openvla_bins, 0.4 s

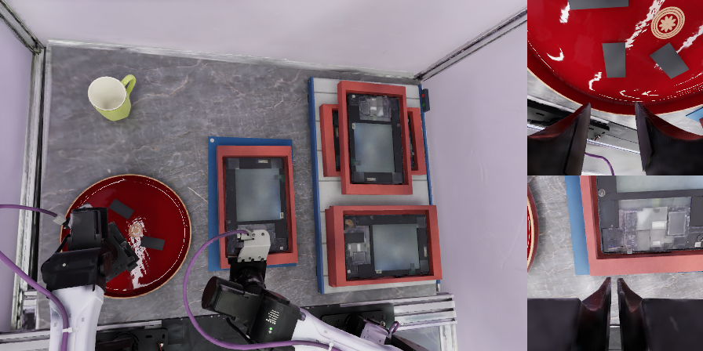R -54 205 769, -19 -41 89, 98 2 22, 4. L -327 200 741, -26 11 96, 79 -54 28, 44. Camera 900, 23 -13 -96

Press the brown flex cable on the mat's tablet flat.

122 133 162 128 128 122 15 128 128 128 128 128 128 134
